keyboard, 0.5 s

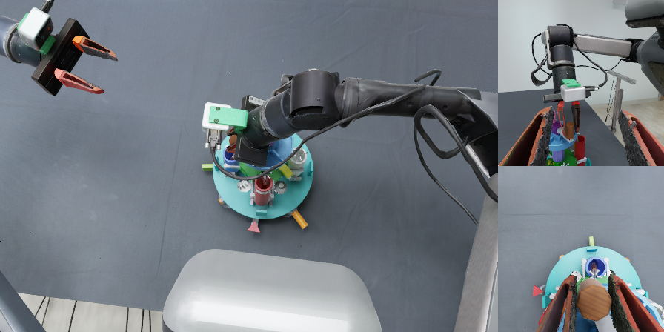R -24 743 246, -50 87 5, 12 1 99, 21. L -212 604 305, 90 -13 -40, -41 -1 -91, 46. Camera 1027, 0 96 26, 100 0 0

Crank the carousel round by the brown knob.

R> z24
